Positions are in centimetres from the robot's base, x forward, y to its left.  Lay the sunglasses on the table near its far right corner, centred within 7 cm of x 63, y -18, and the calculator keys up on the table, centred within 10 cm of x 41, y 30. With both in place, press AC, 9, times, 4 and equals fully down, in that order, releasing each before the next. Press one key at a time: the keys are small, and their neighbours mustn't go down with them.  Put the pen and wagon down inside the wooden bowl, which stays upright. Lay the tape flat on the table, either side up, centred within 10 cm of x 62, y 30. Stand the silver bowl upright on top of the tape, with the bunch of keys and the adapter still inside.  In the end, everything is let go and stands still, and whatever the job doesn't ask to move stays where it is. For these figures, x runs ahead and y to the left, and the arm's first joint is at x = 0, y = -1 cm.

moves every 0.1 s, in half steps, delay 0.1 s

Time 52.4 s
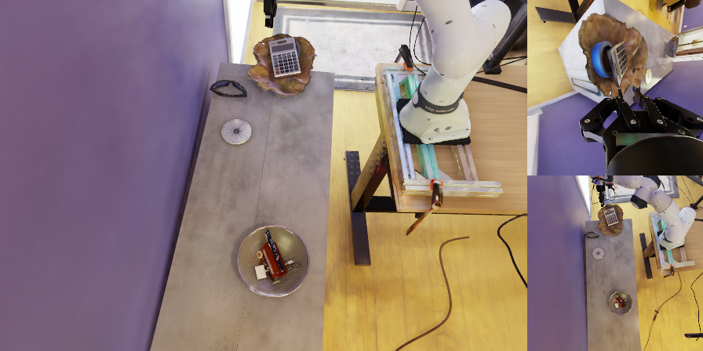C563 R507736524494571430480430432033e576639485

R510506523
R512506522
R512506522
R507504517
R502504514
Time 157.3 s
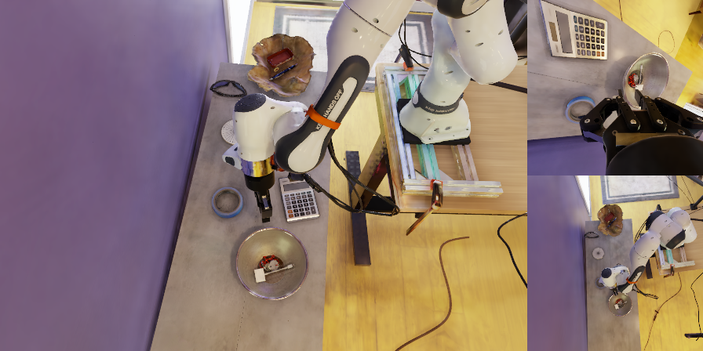C563 R505734338510593464522462410033e580603408

R493512497503508504500
R494512499503508504500
R494512499503508504500
R498510500504506501500
R500508502
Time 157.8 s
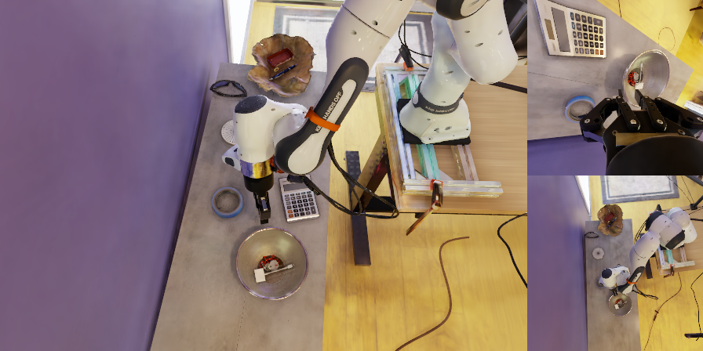C563 R504735337509593463520462409033e580603408

R501504504
R499500508
R497500509
R499500508
R501498506
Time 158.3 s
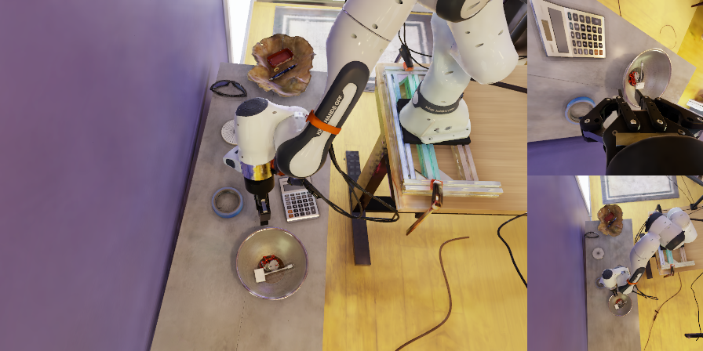C563 R504736337508593464518463409033e579604407

R503498504
R502498502
R502496502
R502496502
R502496502
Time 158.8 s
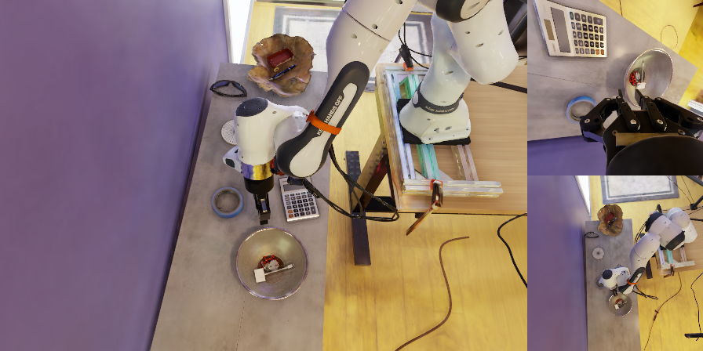C563 R504736338508593465519464409033e579604406

R504522489
R504546479
R505570469
R502590463
R496586464
R490574465
R487554470
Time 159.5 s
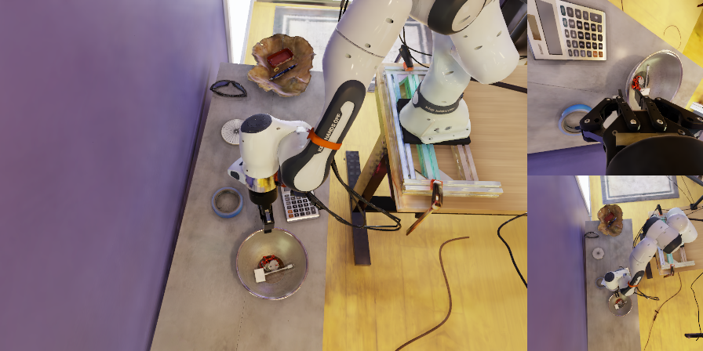C563 R506747334508594466519465408033e576609403

R485538472
R486524476
R488518480
R489512484496500501468
R491510485496500501468
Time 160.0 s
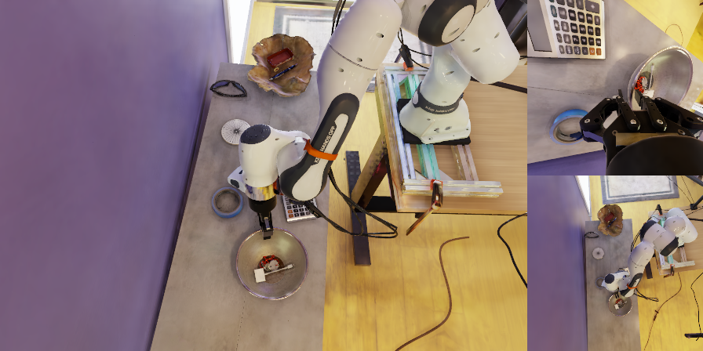C563 R506752332508594467519466408032e573613401

R491510485496500501469
R491510485496500501479
R491510485496500501488
R494510489496500501492
R494510491496500499492
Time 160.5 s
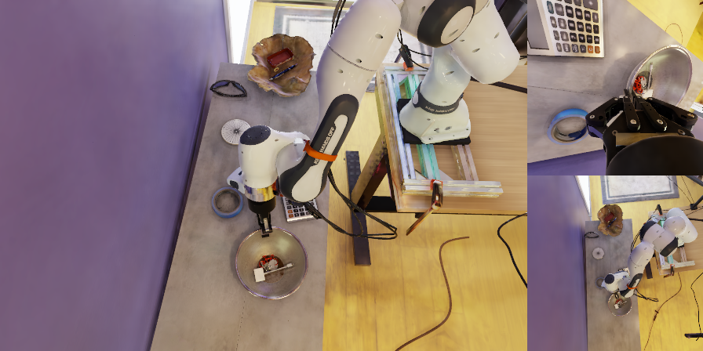C563 R505752331508594466520465408008e573613401

R497508496498500498492
R500508500
R502508502
R503506504
R503506504
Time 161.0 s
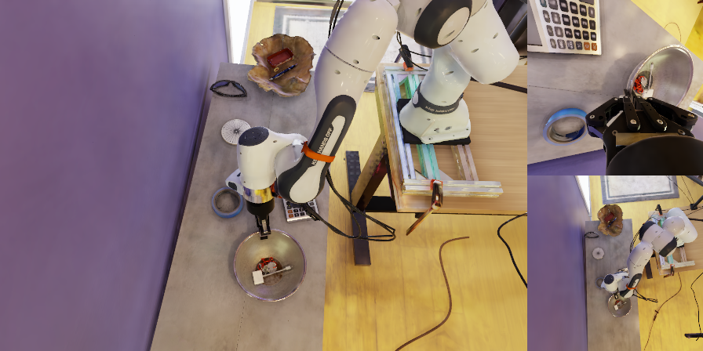C563 R504752330508593465519464409008e572614401

R510494508
R514482512
R514460512
R514438512
R516416511
R517392513
R519402515
R521420519
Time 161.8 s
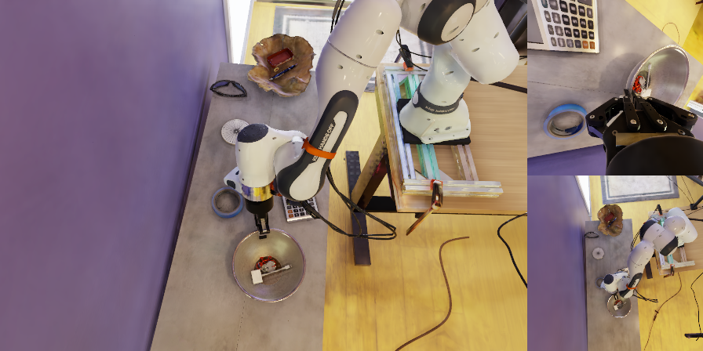C563 R503747329507593464520463409008e573612402

R524444520
R526460522
R524466520
R517464517
R508464511
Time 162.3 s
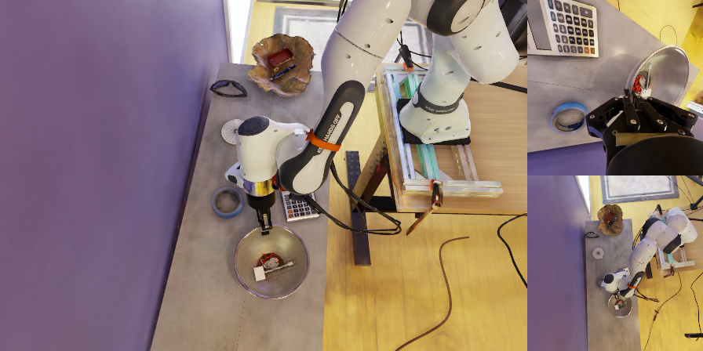C563 R506743331509593464519463409008e576608403

R501470506
R498482502
R496496501
R496506499
R495510497
